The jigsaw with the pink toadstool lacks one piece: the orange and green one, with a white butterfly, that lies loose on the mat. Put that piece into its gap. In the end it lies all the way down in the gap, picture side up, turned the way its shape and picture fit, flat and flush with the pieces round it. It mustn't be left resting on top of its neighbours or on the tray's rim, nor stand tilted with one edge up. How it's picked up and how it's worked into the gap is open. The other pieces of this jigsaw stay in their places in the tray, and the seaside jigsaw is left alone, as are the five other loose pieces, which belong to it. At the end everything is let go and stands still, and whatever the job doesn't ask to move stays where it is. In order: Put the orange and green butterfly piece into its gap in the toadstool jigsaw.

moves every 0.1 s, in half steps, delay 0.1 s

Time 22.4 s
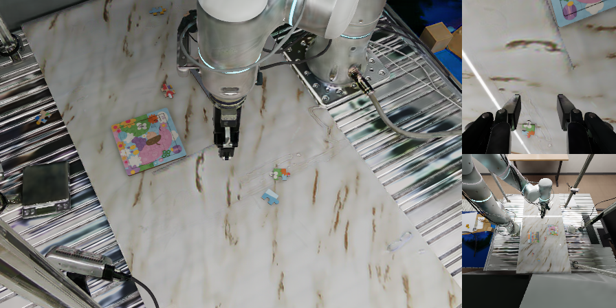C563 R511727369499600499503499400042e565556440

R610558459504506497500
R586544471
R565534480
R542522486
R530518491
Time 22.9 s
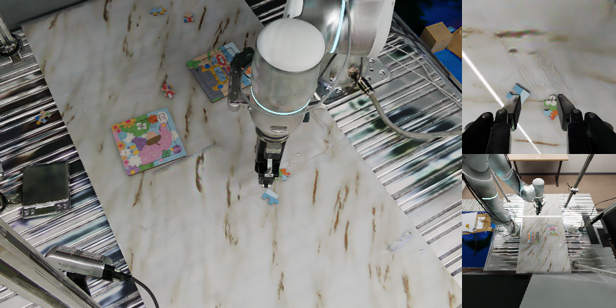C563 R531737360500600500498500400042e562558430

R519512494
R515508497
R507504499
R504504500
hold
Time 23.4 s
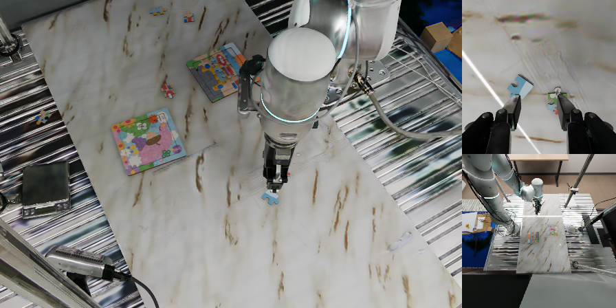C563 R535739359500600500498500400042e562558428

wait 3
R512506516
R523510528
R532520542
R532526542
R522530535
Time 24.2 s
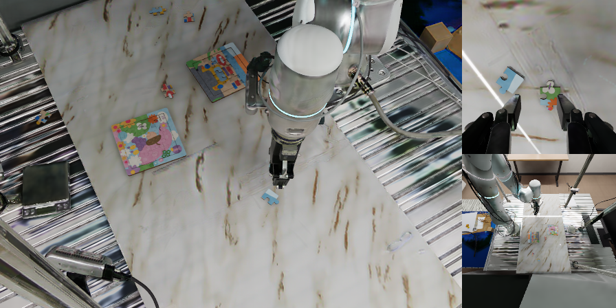C563 R539742362500600499498499400042e562558427

R512532524
R503526515
R500520509
R499514506
R500512504
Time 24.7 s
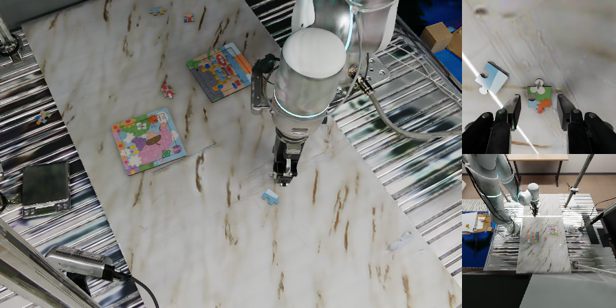C563 R542747366500600500499500400042e561560422

R501506503
hold
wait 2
R500502500
R500506500
R500508500
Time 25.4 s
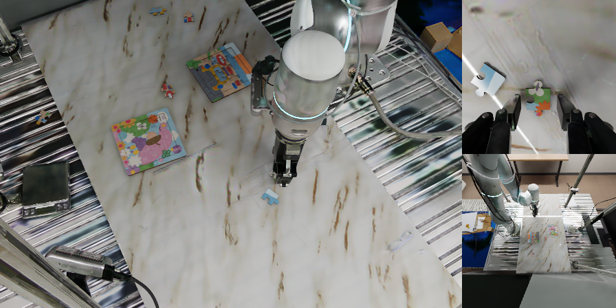C563 R542748366500600500499500400042e561561420

R499506502
hold
hold
R500502500500500500460
R500502500500500500460
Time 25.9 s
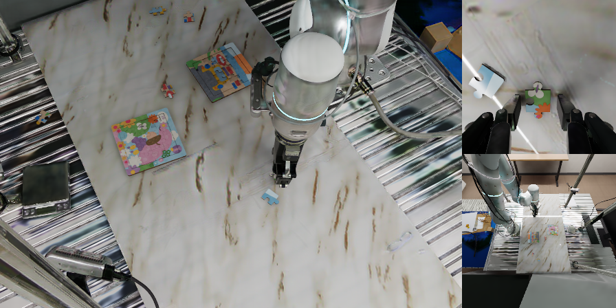C563 R541749366500600500499500400042e560561419

R500500500500500500460
R500500500500500500472
R500500500500500500472
R500498500500500500472
hold
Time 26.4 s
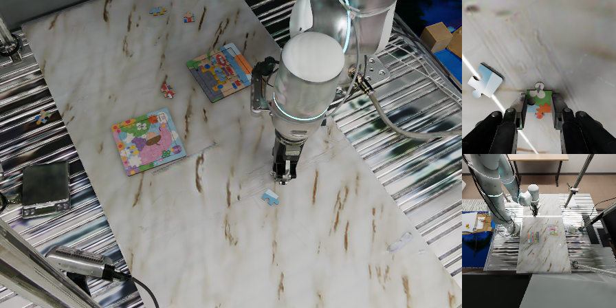C563 R542749366500600501499501400028e561561420

R499482502
R499464502
R467448503
R437442507
R406460518495498502490
R395478523495492502490
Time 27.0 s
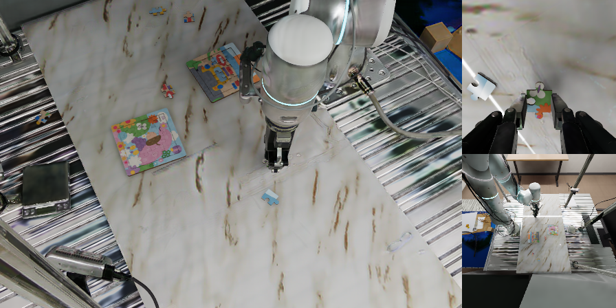C563 R534742371501600502502502400028e562558430

R389492538497492501490
R388498544500490500490
R389498543500488500490
R388498540500486500490
R386498539499484502490
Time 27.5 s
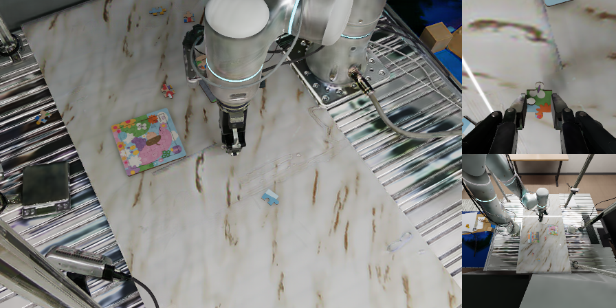C563 R510740381500600501518501402028e557558434

R385498541497486501490
R386498544498486499490
R384498543500488500490
R383496537499490502490
R384496538499492502490
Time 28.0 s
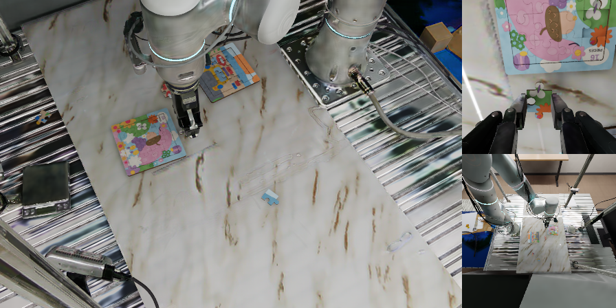C563 R484740391501600501535501406028e547561435

R392500537
R397502536497500501490
R422510527
R442516519
R471520507
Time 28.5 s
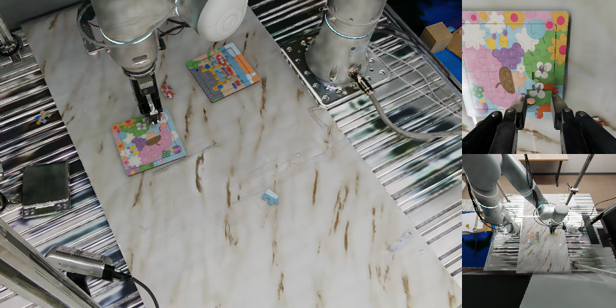C563 R463742399500600500539500408028e537566436

R485520503
R494516503
R496512503
R497508501
R497506501
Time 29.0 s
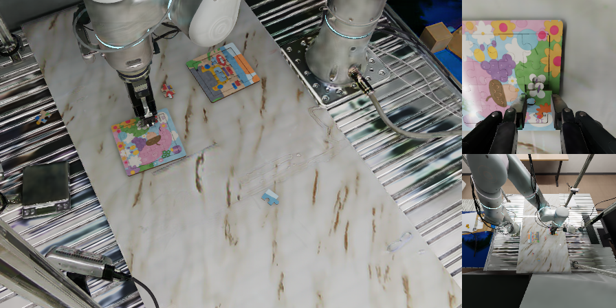C563 R460745400500600500538500408028e533568435

hold
hold
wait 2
R498502495
R498504490
R499506493
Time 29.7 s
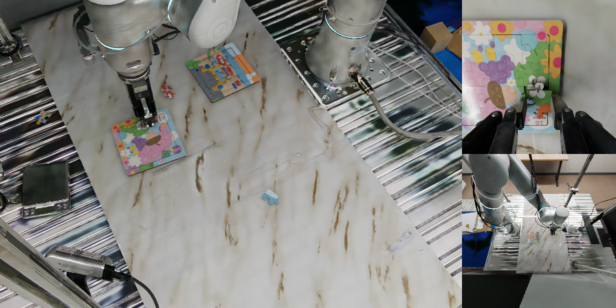C563 R460746400500600500538500408028e532569434

R500506496
R500506500
R500504500
hold
hold
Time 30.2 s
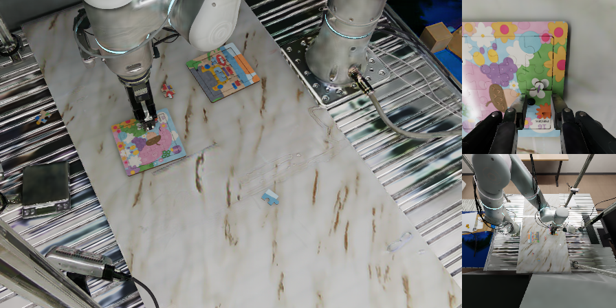C563 R460747399500600500538500408028e532570434

hold
hold
R500500500500500500514
R500500500500500500510
R500500500500500500510
hold
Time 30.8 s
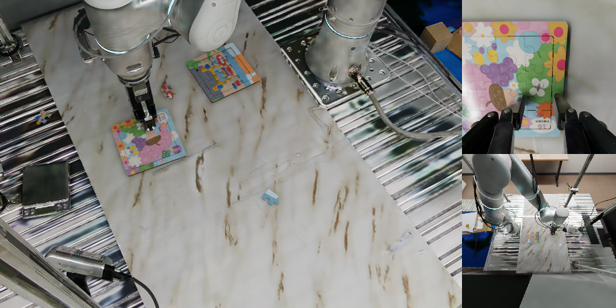C563 R460747399500600500538500408037e532570434

hold
hold
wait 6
R498482499
R498464499
R477450479
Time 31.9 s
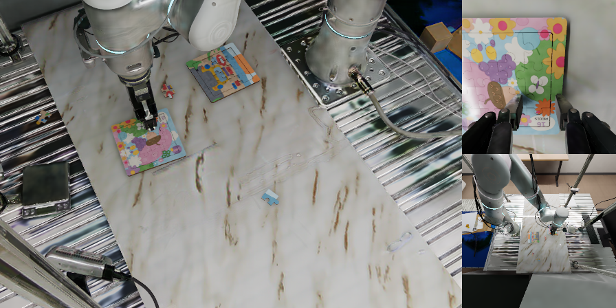C563 R461747400501600501538500408038e532569434

R459446462
R456460459
R461474463
R480488478
R494498490
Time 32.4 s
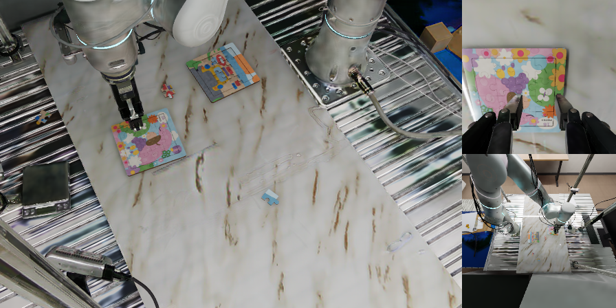C563 R454738394500600500538500408038e534568435

R502500496
R504502497
hold
hold
hold
hold
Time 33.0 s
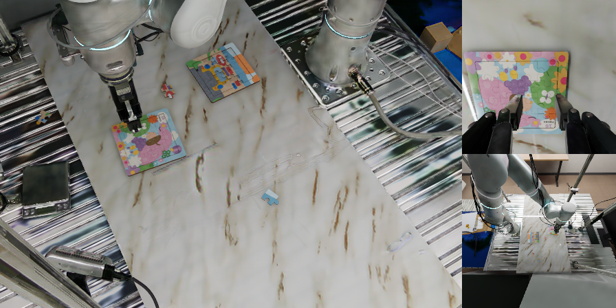C563 R454738393500600500538500408038e534568434

hold
hold
hold
hold
hold
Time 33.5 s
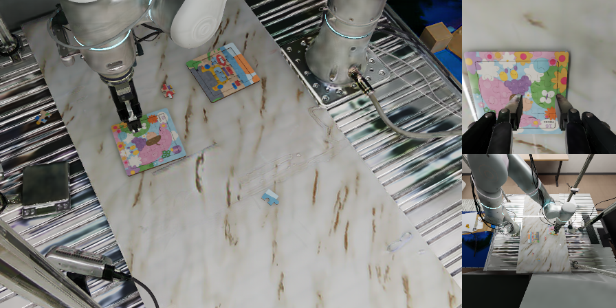C563 R454738393500600500538500408038e534568434

hold
hold
hold
hold
hold
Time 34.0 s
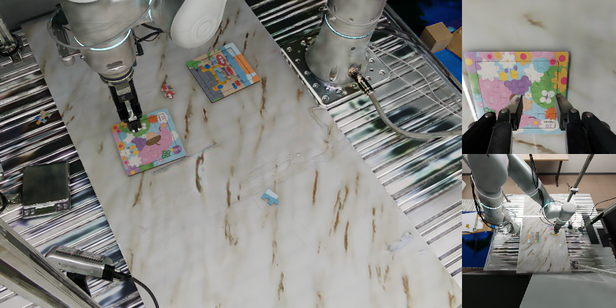C563 R454738393500600500538500408038e534568434

done
